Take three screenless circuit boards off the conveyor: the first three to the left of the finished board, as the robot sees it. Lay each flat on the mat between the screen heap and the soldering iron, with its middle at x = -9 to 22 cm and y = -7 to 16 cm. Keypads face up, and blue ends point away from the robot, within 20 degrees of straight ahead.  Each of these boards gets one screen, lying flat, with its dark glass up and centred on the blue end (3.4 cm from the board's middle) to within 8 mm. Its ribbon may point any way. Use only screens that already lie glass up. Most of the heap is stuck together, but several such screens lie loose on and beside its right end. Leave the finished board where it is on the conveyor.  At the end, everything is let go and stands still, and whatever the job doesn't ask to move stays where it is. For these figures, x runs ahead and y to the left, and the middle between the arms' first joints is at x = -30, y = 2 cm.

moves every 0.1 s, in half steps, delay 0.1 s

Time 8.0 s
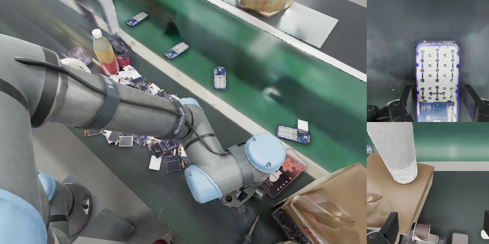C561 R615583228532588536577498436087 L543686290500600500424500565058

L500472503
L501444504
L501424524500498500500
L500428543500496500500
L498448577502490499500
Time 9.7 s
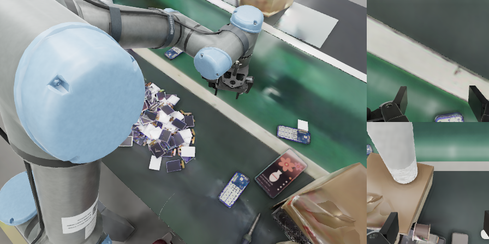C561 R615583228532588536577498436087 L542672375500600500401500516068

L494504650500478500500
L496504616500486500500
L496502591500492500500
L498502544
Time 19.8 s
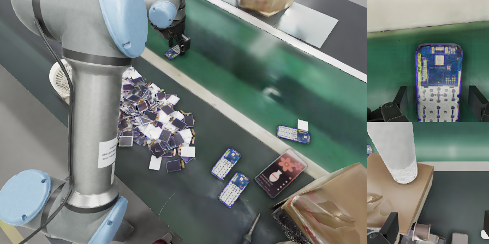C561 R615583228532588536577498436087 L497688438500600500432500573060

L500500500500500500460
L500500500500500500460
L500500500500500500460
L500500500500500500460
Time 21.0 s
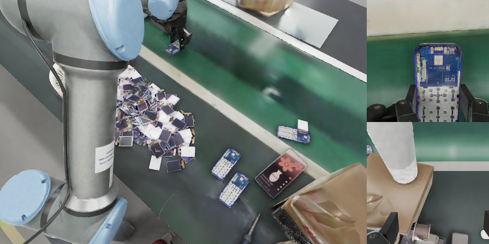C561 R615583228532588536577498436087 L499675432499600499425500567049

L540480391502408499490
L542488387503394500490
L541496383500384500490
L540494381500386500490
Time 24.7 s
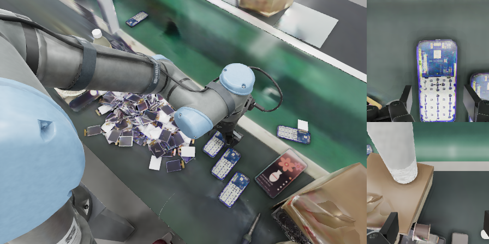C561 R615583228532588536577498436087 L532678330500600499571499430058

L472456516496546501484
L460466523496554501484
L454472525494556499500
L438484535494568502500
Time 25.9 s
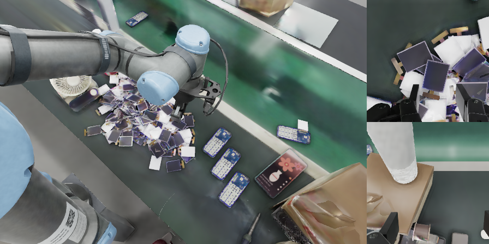C561 R615583228532588536577498436087 L501671346490599495467492406042

hold
hold
hold
L500524500494518502500
L499548498489536506500
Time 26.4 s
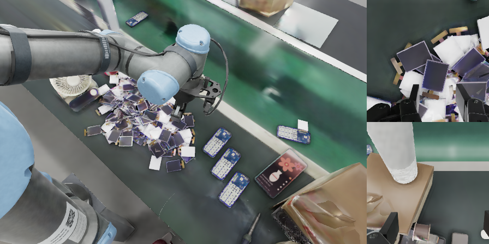C561 R615583228532588536577498436087 L501673346489599493461489408042

L497558500489538506500
L496550498494528505500
L496534498497512502500
L496526495498506501500
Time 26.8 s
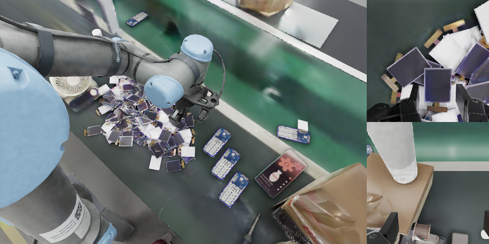C561 R615583228532588536577498436087 L500681346485598491448485416042

L498514497
L498512497
L499506498
hold
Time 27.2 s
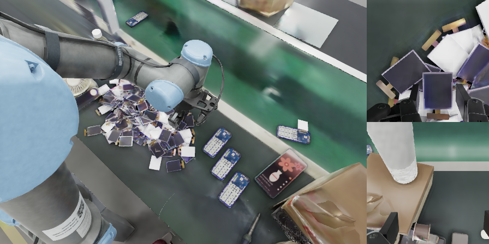C561 R615583228532588536577498436087 L500683346485598491448485416042

hold
hold
L500500500500500500460
L500500500500500500460
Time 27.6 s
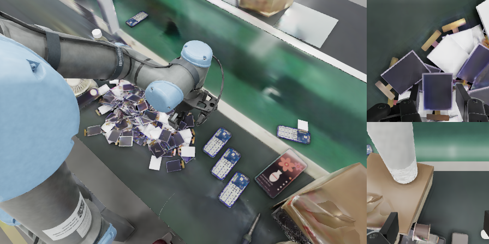C561 R615583228532588536577498436087 L500683346485598491448485416037

L500500500500500500460
L500498500500500500468
L500498500500500500468
L500498500500500500468
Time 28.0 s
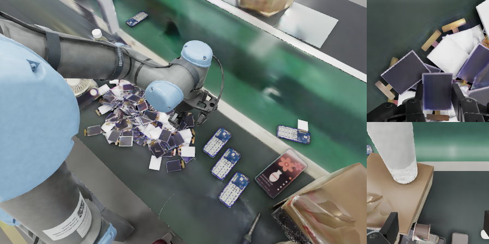C561 R615583228532588536577498436087 L500683345485598491448484416033

L506482501
L511464502
L527458499502488499490
L541464494502474499490
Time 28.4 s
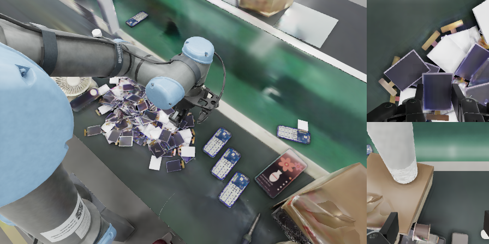C561 R615583228532588536577498436087 L502679346485598491449484415033

L560478487504444495490
L572488483507422492490
L585498476510402493490
L590498476512398493490
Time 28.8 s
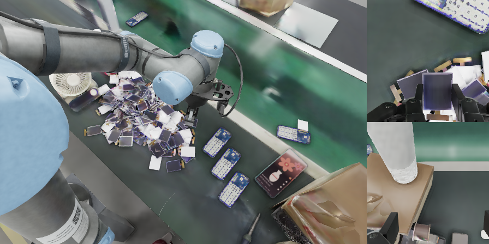C561 R615583228532588536577498436087 L514676343493599490490489401033

L593500477512394496490
L593500477513394497490
L581504478512406499490
L571508481511418502490
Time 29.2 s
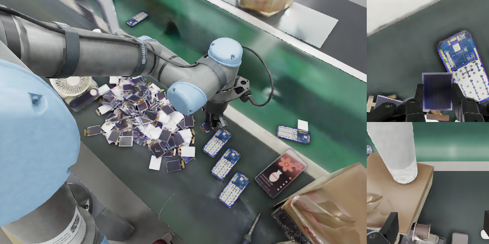C561 R615583228532588536577498436087 L530676338500600496554497416033

L552522486508442501490
L543530490506458501490
L522538493503482500490
L512536496501492502490
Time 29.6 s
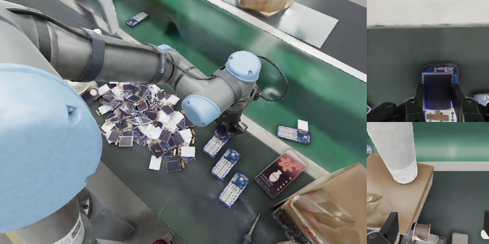C561 R615583228532588536577498436087 L538680336500600500577500436033

L504528499
L502522499
L499512498
L499506498
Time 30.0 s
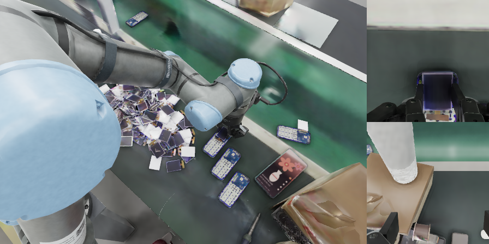C561 R615583228532588536577498436087 L539685336500600500577500436033

hold
hold
hold
L500500500500500500514
L502500499500500500510
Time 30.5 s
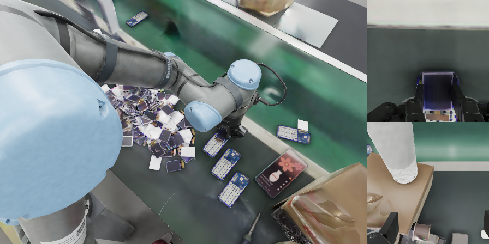C561 R615583228532588536577498436087 L539685336500600500577500436035

L500478500500500500510
L500456500500500500506
L492438506500494500500
L484440509500488500500
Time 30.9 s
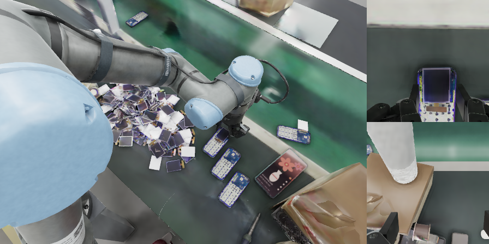C561 R615583228532588536577498436087 L538679336499600500577500436043

L472450516500476503500
L463458521501468504500
L451470528502458506500
L441478532502452506500
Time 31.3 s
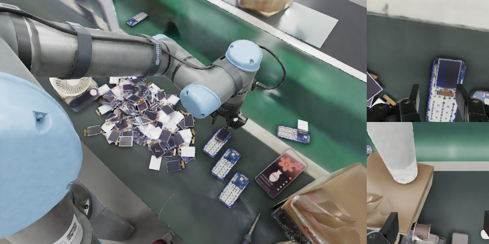C561 R615583228532588536577498436087 L532671340497600500587503452043

L422490539499440508500
L410494546498430511500
L388498558497414512500
L376498562495404514500
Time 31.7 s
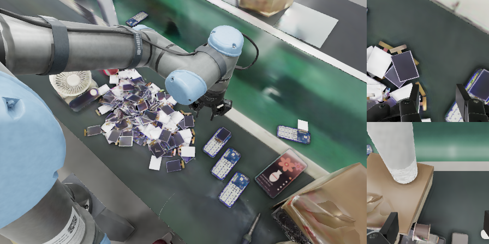C561 R615583228532588536577498436087 L517670348491600497599509492043

L375498563493404510500
L384498559492412509500
L411500545494442505500
L430500533497468502500
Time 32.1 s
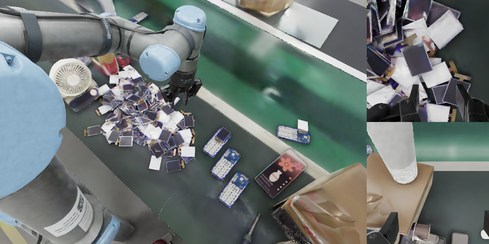C561 R615583228532588536577498436087 L495670359489599486588516546043

L467498515500492500500
L483498508
hold
hold
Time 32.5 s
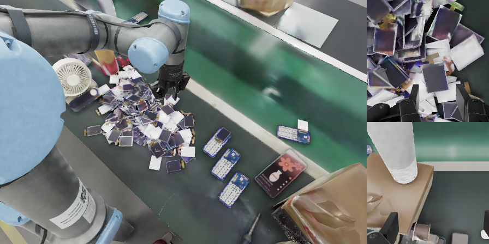C561 R615583228532588536577498436087 L491670360490599486586516549043

L500520493501484502500
L500540487502468503500
L501552484502464503500
L500548487502474503500
L498534491501488502500
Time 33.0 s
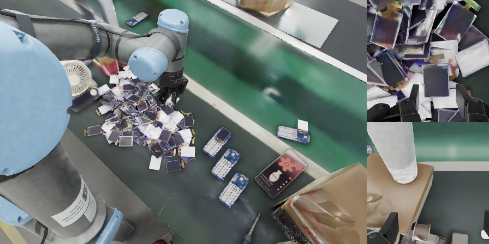C561 R615583228532588536577498436087 L491678358491599486575516564043

L498526494
L498514497
L499512498
L499506498
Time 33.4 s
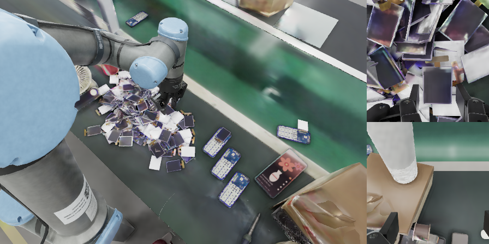C561 R615583228532588536577498436087 L490680358491599486574516565043

L499504498
hold
hold
hold
L500500500500500500460
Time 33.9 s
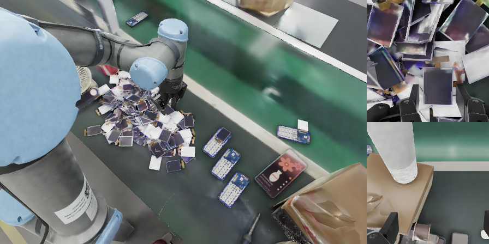C561 R615583228532588536577498436087 L490681358491599486574516565043

L500500500500500500460
L500500500500500500460
L500500500500500500468
L500500500500500500468
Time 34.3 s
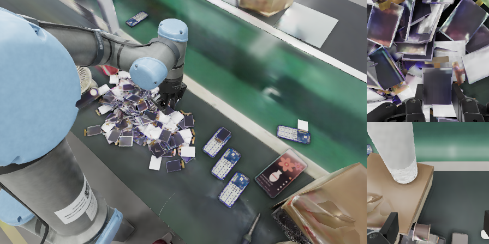C561 R615583228532588536577498436087 L490681358491599486574516565033

L500500500500500500468
L506482501
L508462501
L529456488500508500490
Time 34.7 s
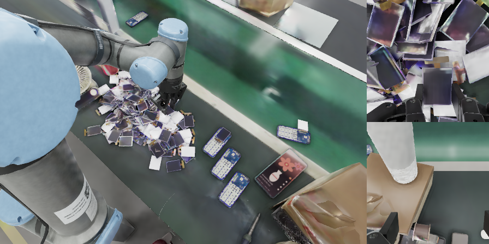C561 R615583228532588536577498436087 L491678358490598486574517565033

L545462473502514499490
L573480447505542496490
L588488430505566494490
L604498413507590492490
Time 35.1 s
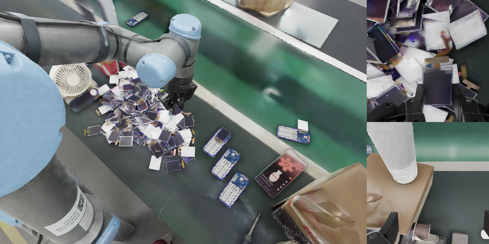C561 R615583228532588536577498436087 L504673348490599491590513540033

L611498408506594491490
L616500404506598488490
L616500404503598488490
L611500408502594489490
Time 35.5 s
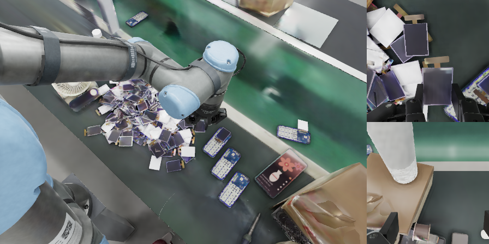C561 R615583228532588536577498436087 L523673332493600499599507488033

L606500414500588490490
L585506430498570491490
L569512442498556494490
L546532462499534496490
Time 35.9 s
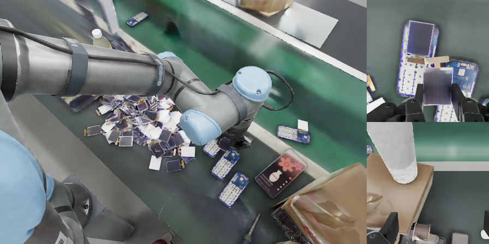C561 R615583228532588536577498436087 L540675318499600500581501441033

L534546472500524497490
L516550485499510498490
L508542491
L502530499
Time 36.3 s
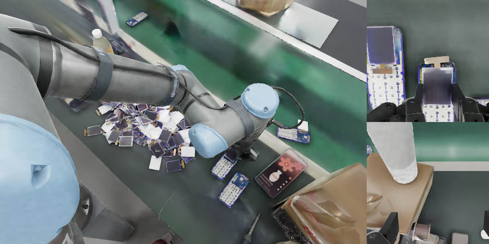C561 R615583228532588536577498436087 L543682315500600500576500435033

L500522500
L499510498
L500504500
hold
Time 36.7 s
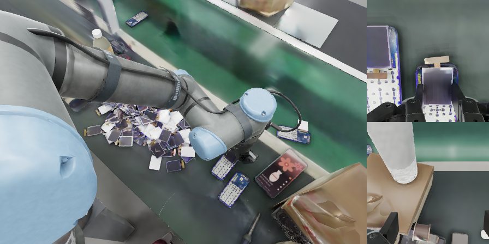C561 R615583228532588536577498436087 L543685315500600500576500435033

hold
L500500500500500500514
L500500500500500500510
L499476498500500500510
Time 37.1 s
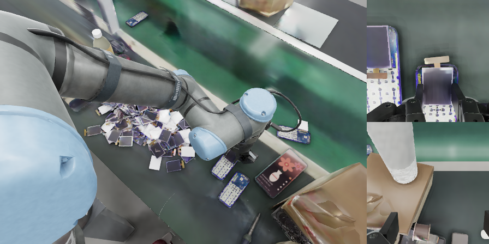C561 R615583228532588536577498436087 L543685315500600500576500435036

L497452500500500500506
L485438507
L474444512500498500500
L452458519498496504500
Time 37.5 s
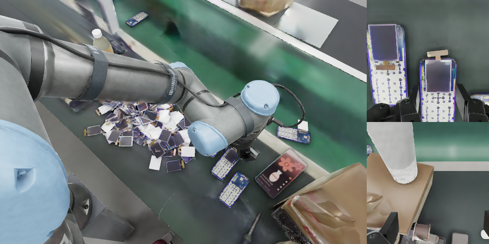C561 R615583228532588536577498436087 L541676316500600500576500435043

L440468523498494507500
L414482533496490508500
L401490538496488508500
L372496547494486509500
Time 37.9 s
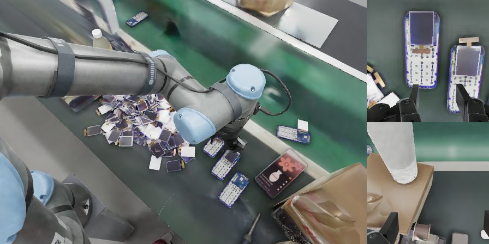C561 R615583228532588536577498436087 L524672323494600496580502441043

L357498554493486510500
L351498556493486510500
L360498554493486510500
L389498542496492508500
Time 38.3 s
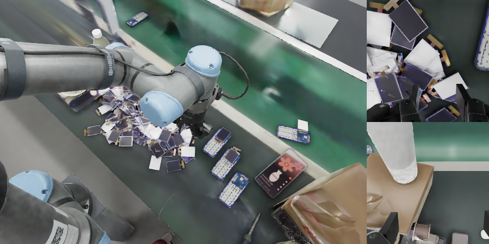C561 R615583228532588536577498436087 L501672331489599492585505447043

L414498533496494505500
L457498516
L482498506
hold
